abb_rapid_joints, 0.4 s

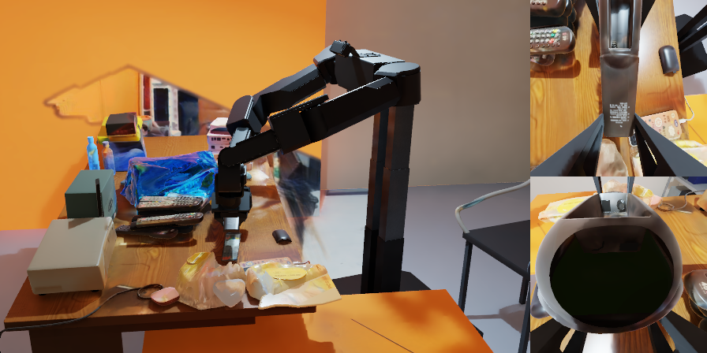R joints -60 12 95 -66 -64 9 16, 499 108 60, 28 75 -60, 93 -36 -1, 65. L joints 83 -25 -113 37 -7 -68 50, 551 255 115, -15 -43 -89, -95 32 0, 42. Camera 1008 1740 816, -33 -88 -34, -94 35 0
T_ROB_R: MoveAbsJ [-60.4,12.1,94.6,-66.5,-63.5,9.0,16.4], vmax, fine, tool0;
T_ROB_R: g_MoveTo 64.7;
T_ROB_L: MoveAbsJ [82.9,-25.0,-112.6,36.5,-7.2,-68.3,49.7], vmax, fine, tool0;
T_ROB_L: g_MoveTo 42.1;

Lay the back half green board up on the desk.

T_ROB_R: MoveAbsJ [-60.7,18.0,90.0,-75.1,-62.5,9.8,15.6], vmax, fine, tool0;
T_ROB_R: g_MoveTo 65.8;
T_ROB_L: MoveAbsJ [83.4,-26.9,-111.1,38.9,-5.0,-69.0,56.5], vmax, fine, tool0;
T_ROB_L: g_MoveTo 25.4;
